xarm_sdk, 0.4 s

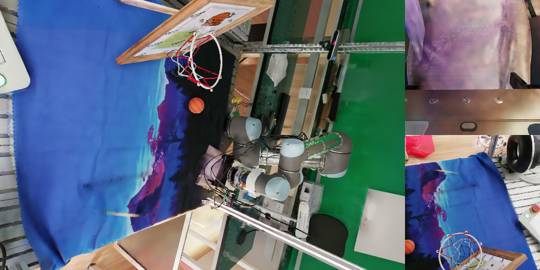R 114 210 49, -32 13 -94, 38 92 0, 106. Camera 990 -37 579, -81 10 -58, -59 -18 79
arm.set_servo_cartesian([114.1, 209.7, 48.8, -179.8, -19.9, 157.6])
arm.set_gripper_position(843)

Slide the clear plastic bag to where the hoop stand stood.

arm.set_servo_cartesian([113.5, 212.2, 43.8, -179.7, -20.0, 157.6])
arm.set_gripper_position(850)
